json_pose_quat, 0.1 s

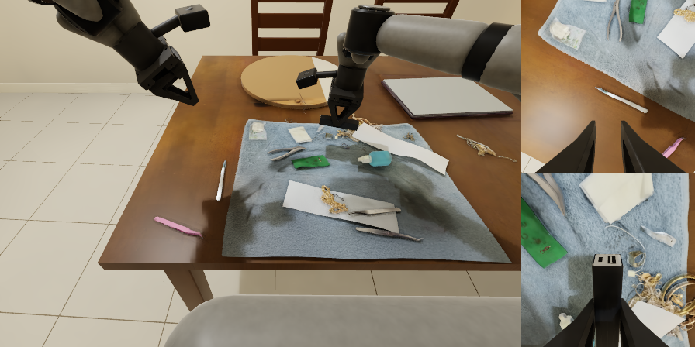R 587 -124 86, 2 2 -100, 97 -26 1, 19. L 483 188 203, 21 -48 -85, -91 -41 0, 20. Base. Camera 62 58 440, 69 0 -72, 1 -100 0
{"right": {"position": [0.587, -0.124, 0.086], "rotation": [0.000, -0.793, -0.609, -0.013], "gripper": 0.019}, "left": {"position": [0.483, 0.188, 0.203], "rotation": [0.148, 0.808, -0.523, 0.226], "gripper": 0.020}, "base": [0.000, 0.000, 0.000]}

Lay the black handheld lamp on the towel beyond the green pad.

{"right": {"position": [0.576, -0.119, 0.076], "rotation": [-0.002, -0.769, -0.639, -0.010], "gripper": 0.000}, "left": {"rotation": [0.148, 0.809, -0.522, 0.227], "gripper": 0.021}}
